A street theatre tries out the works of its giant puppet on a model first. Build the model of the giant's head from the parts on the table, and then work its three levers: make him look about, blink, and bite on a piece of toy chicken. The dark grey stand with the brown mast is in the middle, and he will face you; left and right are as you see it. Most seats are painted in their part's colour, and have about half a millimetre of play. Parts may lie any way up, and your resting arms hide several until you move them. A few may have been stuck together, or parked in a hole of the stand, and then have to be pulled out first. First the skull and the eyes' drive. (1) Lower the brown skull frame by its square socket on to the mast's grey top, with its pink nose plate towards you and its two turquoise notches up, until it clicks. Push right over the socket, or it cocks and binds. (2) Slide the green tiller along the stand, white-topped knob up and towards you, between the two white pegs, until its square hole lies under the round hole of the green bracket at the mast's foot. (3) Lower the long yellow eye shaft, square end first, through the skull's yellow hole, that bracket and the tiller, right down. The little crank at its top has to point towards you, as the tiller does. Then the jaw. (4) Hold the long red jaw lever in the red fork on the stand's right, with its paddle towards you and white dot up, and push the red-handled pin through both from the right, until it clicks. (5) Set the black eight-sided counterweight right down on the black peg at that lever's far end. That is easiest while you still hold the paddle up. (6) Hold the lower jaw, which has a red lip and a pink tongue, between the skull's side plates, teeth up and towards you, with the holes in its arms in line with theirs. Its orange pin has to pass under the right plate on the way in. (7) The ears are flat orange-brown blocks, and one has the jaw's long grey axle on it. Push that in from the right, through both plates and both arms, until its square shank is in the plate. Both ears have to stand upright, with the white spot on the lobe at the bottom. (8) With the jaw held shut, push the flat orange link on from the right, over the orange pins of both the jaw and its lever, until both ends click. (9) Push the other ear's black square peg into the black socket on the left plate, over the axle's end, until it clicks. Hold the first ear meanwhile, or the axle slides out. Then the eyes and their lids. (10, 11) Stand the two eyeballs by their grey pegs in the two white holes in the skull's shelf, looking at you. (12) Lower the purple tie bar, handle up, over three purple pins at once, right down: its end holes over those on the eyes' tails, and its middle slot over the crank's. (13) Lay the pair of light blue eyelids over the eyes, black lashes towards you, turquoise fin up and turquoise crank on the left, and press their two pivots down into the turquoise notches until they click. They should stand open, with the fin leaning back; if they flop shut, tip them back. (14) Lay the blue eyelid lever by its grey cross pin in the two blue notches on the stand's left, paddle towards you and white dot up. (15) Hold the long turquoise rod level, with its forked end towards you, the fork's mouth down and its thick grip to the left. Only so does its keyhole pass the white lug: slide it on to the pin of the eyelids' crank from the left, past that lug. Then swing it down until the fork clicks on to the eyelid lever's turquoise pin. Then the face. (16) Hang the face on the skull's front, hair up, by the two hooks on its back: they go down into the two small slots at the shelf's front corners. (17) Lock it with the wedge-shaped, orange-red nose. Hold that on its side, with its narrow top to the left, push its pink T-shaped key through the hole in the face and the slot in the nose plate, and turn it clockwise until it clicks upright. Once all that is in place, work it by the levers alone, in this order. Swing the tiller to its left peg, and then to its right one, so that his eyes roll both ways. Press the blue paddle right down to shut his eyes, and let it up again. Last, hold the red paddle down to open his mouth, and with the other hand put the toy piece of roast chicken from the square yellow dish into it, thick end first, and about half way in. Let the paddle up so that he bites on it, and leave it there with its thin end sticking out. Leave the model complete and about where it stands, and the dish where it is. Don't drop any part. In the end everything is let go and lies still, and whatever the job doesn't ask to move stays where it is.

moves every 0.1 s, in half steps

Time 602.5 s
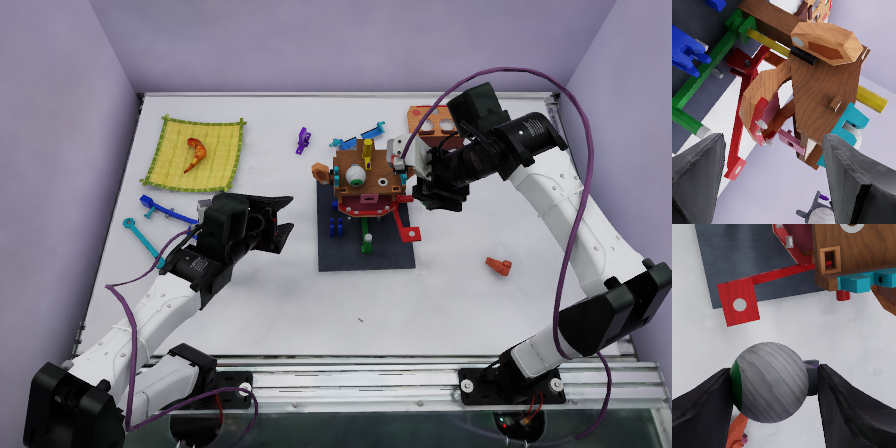C561 R537678369447582521507479598043 L474696369531554579501417556054

R384404573540464547490
R396460584533470539490
R424520578520480525490
R442548574513486519490
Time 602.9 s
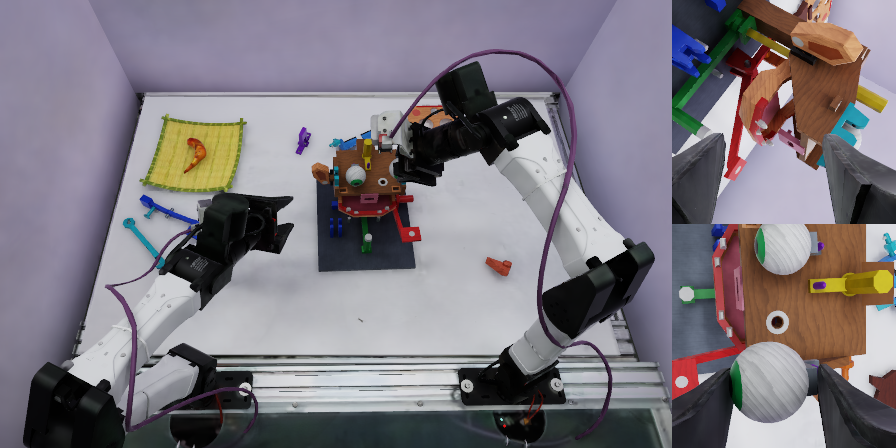C561 R524676380433571522499470596043 L474696369531554579501417556054

R460548555511490513490
R471536542510492511490
R477508530513494512490
R482490521513494512490
